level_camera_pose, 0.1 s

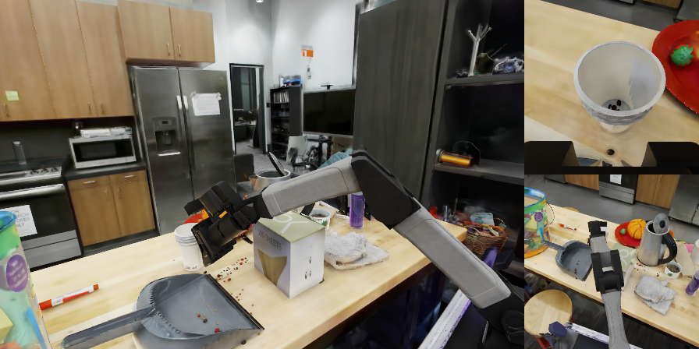R -156 403 588, -63 64 45, 57 -1 82, 20. Camera 449, -1 27 96, 100 4 0
R461601397437564545557499582020

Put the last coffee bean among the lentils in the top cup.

R460603399437561548560500580021
